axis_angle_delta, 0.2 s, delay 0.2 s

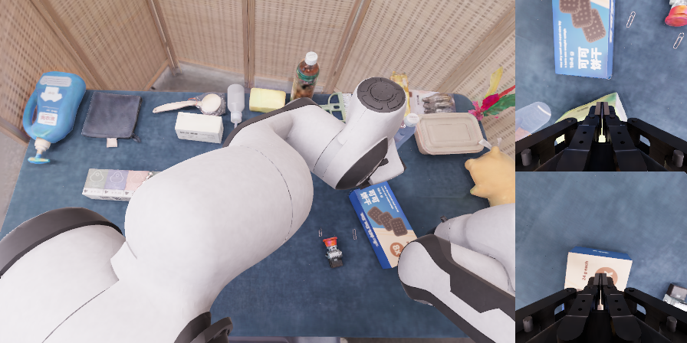R 385 -346 104, 3 1 -100, -58 81 -1, 1. L 560 -204 134, 4 -20 -98, -45 87 -20, 1. Camera 261 20 819, 36 2 -93, 11 -99 2

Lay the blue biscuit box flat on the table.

right position: -0.5 -1.2 -1.2; rotation: 0.12 0.00 -0.99 7.1; gripper: 0.0
left position: 1.8 -4.0 -2.8; rotation: 0.01 -0.14 -0.99 3.6; gripper: 0.0
